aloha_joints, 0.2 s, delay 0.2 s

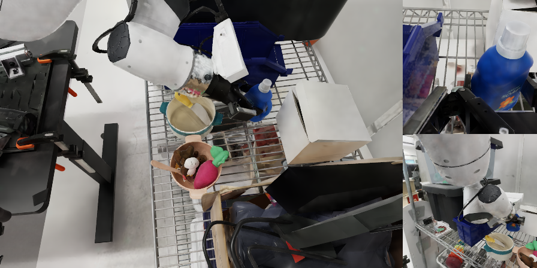R joints -26 72 35 -83 26 203 116, 837 -58 89, 78 4 -63, 9 -99 5, 62. Camera 689 -403 611, 2 45 -89, 100 -6 0
[-0.450, 1.261, 0.618, -1.452, 0.453, 3.537, 2.018, 0.70]

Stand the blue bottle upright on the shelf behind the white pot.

[-0.444, 1.296, 0.623, -1.419, 0.447, 3.542, 2.026, 0.25]
